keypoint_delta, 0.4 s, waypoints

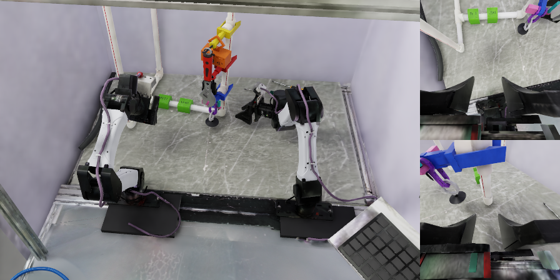R 125 1099 1172, -88 13 46, 47 6 88, 57. L -237 934 966, 22 69 69, 95 1 -31, 69. Camera 1165, -1 74 68, 100 1 0

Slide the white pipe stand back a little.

R481510532497479477477472476 L500500500495500501504500499
